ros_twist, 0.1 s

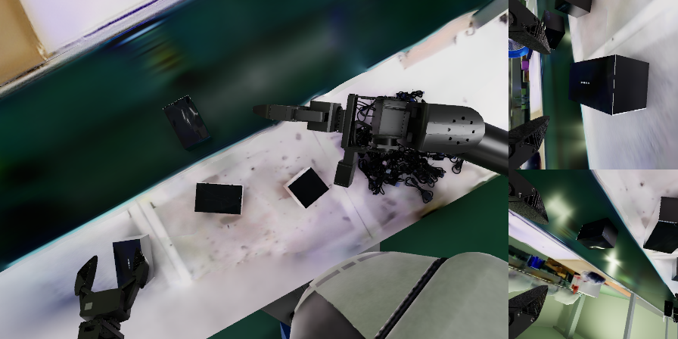R 420 -30 199, 60 70 -39, 3 47 88, 92. L 307 410 112, 69 -22 -69, 30 95 -1, 92. Camera 292 55 890, 3 -2 -100, -48 -88 0

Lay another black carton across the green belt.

right_twist: {linear: {x: 0.000, y: 0.000, z: 0.000}, angular: {x: 0.00, y: 0.00, z: 0.00}}
right_gripper: {position: 0.092}
left_twist: {linear: {x: -0.075, y: 0.008, z: 0.015}, angular: {x: 0.01, y: 0.06, z: -0.09}}
left_gripper: {position: 0.092}
